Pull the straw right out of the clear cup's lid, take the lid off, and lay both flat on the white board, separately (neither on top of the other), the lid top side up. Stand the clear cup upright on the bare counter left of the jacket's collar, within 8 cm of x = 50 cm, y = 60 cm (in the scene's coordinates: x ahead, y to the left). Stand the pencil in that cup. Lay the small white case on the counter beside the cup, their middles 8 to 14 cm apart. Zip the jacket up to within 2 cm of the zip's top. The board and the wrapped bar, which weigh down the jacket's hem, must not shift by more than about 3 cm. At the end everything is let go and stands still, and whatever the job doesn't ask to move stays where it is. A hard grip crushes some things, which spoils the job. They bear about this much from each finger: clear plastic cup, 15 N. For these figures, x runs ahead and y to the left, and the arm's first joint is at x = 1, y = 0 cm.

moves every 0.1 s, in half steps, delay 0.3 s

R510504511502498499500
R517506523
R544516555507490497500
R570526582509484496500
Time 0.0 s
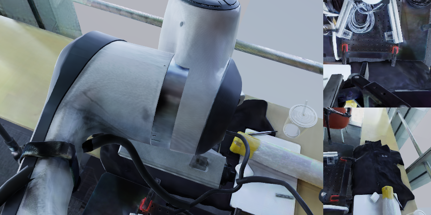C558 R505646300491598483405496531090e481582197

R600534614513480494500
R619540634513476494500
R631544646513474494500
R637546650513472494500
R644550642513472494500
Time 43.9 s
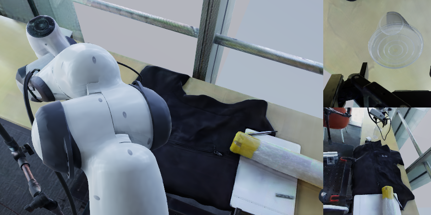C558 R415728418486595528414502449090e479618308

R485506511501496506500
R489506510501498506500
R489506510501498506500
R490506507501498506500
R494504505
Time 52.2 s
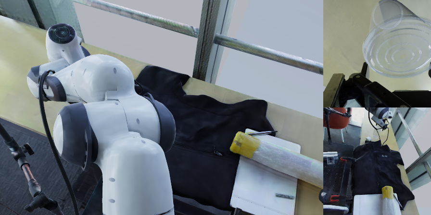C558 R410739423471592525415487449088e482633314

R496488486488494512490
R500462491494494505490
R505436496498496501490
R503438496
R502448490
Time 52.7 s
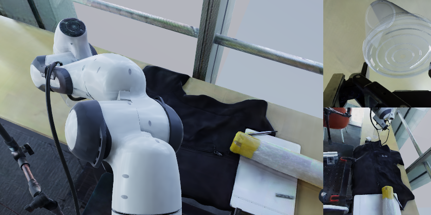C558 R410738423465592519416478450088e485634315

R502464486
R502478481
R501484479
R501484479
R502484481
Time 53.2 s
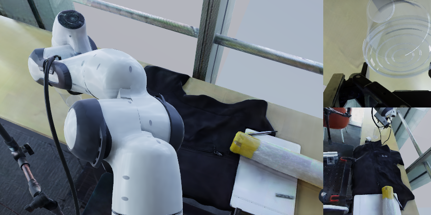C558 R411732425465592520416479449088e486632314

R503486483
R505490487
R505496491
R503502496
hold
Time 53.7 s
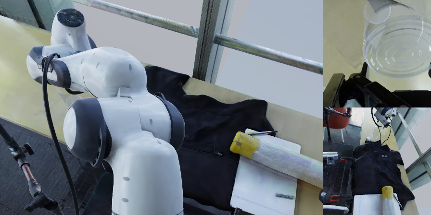C558 R410730423464592518417478449088e486630314

R497504504
R495502504
R496500506
R496500506
R496500506
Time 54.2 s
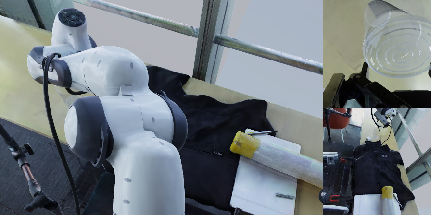C558 R411730422464592517417477449088e487628313

R496500506
R496500506
R498500505
R499500507
R499500507
R498500505
R498502505
R497502504
R497504504
R509502496502502499490
R523502487503502496490
R562500462506508493490
R600500435505512487490
R646494402506518480490
R679484373506522475490
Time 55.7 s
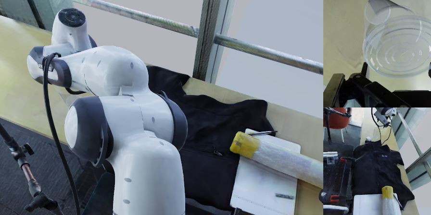C558 R411729423464591519417478449088e488627313

R697478356507526472490
R707474343507528472490
R708476340504532476490
R705476339503534479490
R702478347501540484490
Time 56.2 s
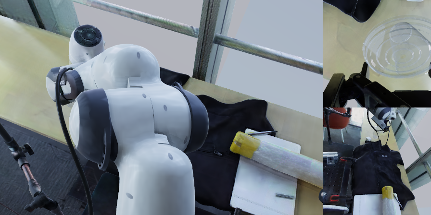C558 R433731413473592528411487456088e494612306

R696482354501542488490
R693486365498546492490
R685488373498548496490
R682492379497550499490
R678494385498550501490
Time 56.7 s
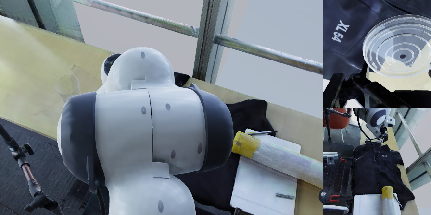C558 R470731393489593535403498477088e497594293

R677496388499552503490
R676496390499552503490
R674496391498554505490
R673496394498554505490
R672496396500554504490
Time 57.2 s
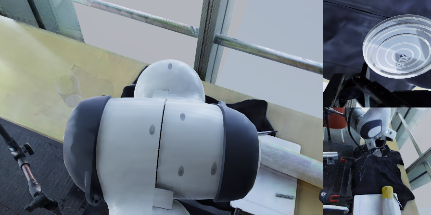C558 R506732376502593536400499507088e502588285

R671498399500552504490
R668500401500552504490
R667500403500552504490
R659508410500548504490
R648518415501546506490
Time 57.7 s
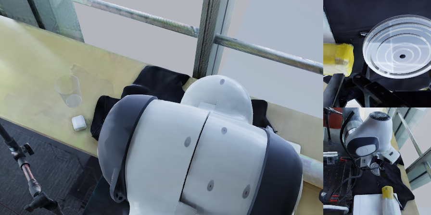C558 R541734360512594533408498539088e512587280

R617544429501534506490
R592568447501524506490
R567590464502512504490
R554606474502504504490
R540604481
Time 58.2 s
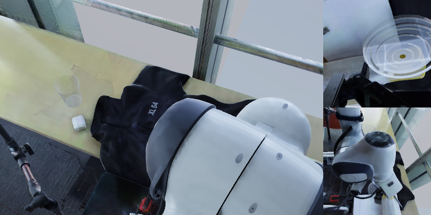C558 R572737344520594528422498563088e524588277

R535596486
R522578494
R512562501
R503538505
R500520504
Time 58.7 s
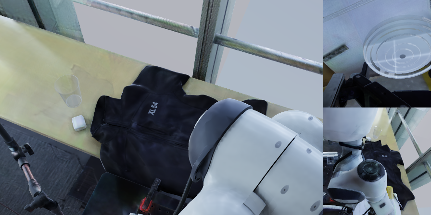C558 R582753338520594527425497567088e535599282

R499508503
hold
R496500500500498500514
R496502500
R495502498
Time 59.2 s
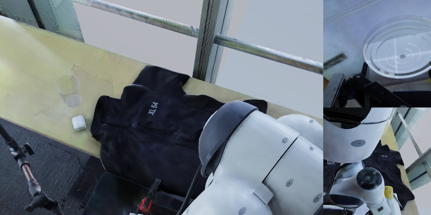C558 R583759338520594527425496566088e539605286

R495502498
R496502497
hold
hold
hold
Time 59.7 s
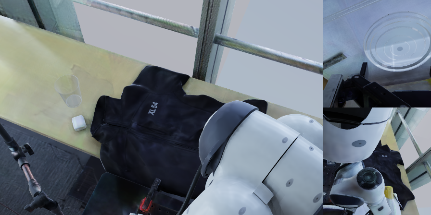C558 R583759338519594528425496566090e539605286

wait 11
R500484504
R500472509
R491442518495492498500
R482414526489482496500
R458392533473462490500
R441376534461444483500
R440384542455430484460
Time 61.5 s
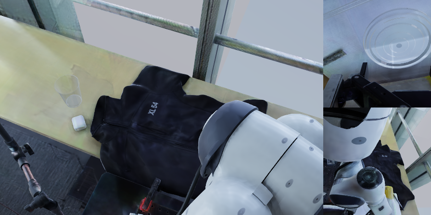C558 R583757340520594528423497564090e537603285

R443396547454424486460
R468424553454422495460
R493448561454420502460
R510468573453418509460
R517480583455418512466
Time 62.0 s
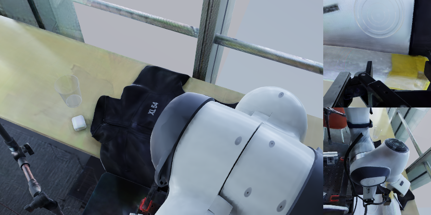C558 R573740349519597515406514532073e524591281

R516492590456418514476
R510504597459418515485
R510516595463416515494
R510522592467414514500
R518528584472412511500
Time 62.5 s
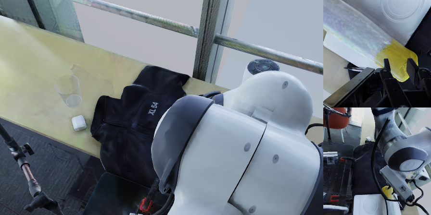C558 R574732359516599495404514477028e525592281

R522530578476410509500
R521532572480414509500
R519530564484418508500
R515526555486432509500
R511522548488442508500
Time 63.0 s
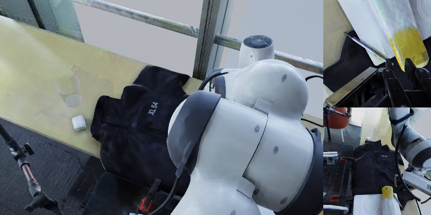C558 R576734372518597485430502429025e530602290

R506514537493458508500
R503510530494468507500
R500506522496480506500
R497502517496488506500
R495502513498494505500
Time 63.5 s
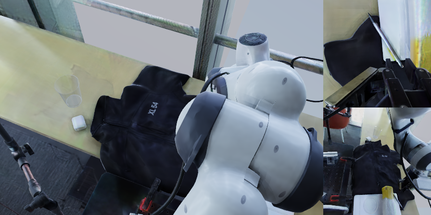C558 R580738380522596486461496408025e533609294

R494502512498496505500
R494502512498498505500
R494502510498498505500
R495502509
R496502506
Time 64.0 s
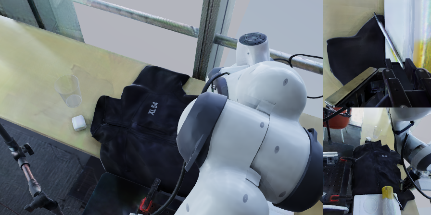C558 R580738381523596486467495406025e533610294

R497502504
hold
hold
hold
hold
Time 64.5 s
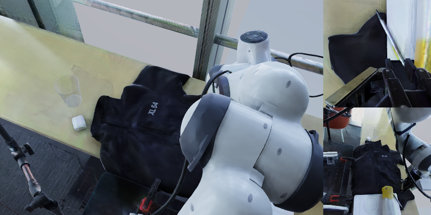C558 R580739382521597486468493406025e534611295

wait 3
R501502497500496500495
R505504496497490499495
R512514492496476497500
R519524489493466494500
R530538484491450491500
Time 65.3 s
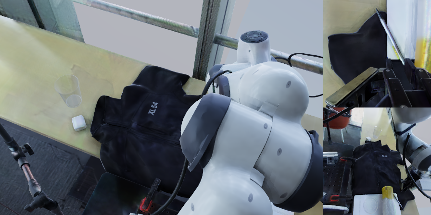C558 R580739382521597486468493405022e534612295

R537548480492440488500
R538556482493444490500
R535558481496450491500
R531558485497466495500
R526558490500478496500
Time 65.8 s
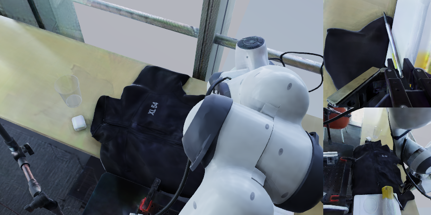C558 R583743380527595486492488401020e536614295

R521552492503486496500
R520546500505490496500
R519536502505494496500
R519530507505494496500
R518520509505496496500
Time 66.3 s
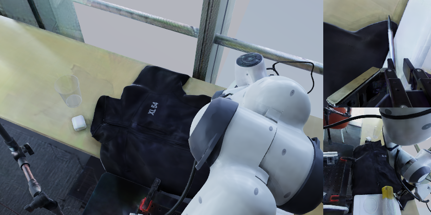C558 R587753377530595487508484402020e538618296

R514514511505496496500
R511508510505496496500
R511506510505494496500
R511504508505494496500
R507504506503496496500
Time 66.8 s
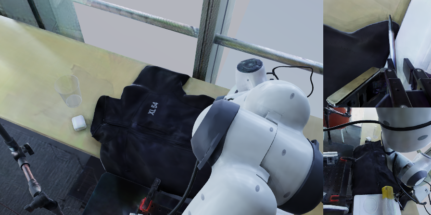C558 R588757376530595487508484402020e539621297

R504504503501498497479
R501502502502500499479
R499500503502500499482
R498500501500500500491
R497500499500502500492
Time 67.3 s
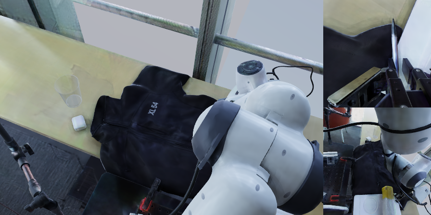C558 R590758377532594490510486402013e539621297

R499500498500502500492
hold
hold
hold
hold
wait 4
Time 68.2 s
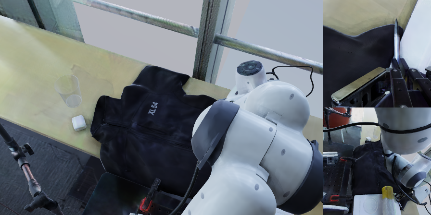C558 R590758377532594490510486401008e539621297

R496492500
R494484501
R486466502
R480446505
R467414509
R454388506
R437370503
R424364498495504504492
R404380494497512508492
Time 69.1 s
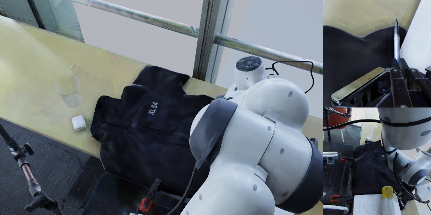C558 R589753381533594492510488401008e538619297

R391398490502520513492
R374426486504530518492
R363446485508538521492
R355458484508544523492
R354464485511546524492
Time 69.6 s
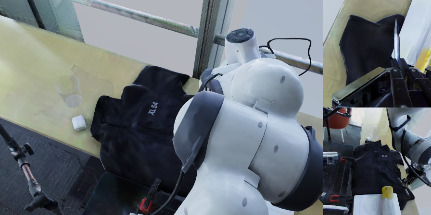C558 R575733386529595492504491400008e531607293

R353462488511546524492
R355460489511546524492
R357458492513546523492
R358458494516546524492
R357460497516546524492
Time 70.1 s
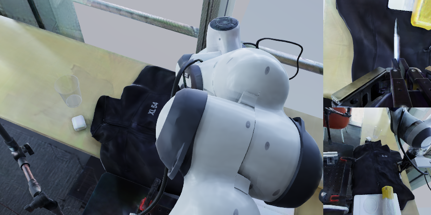C558 R550728388513599494477497403008e526601291

R357460497516544524492
R353462499515540522492
R350464500517536521492
R342466506517530521492
R336466509517524521492
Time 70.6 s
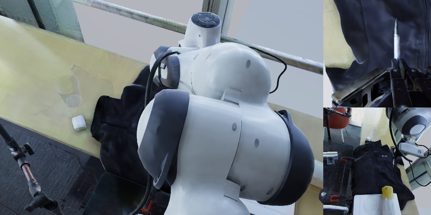C558 R523723392497600502450500413008e520596289

R330468514517516521492
R328470519517510521492
R323472524517506521492
R321476529518504520492
R317480534519502522492
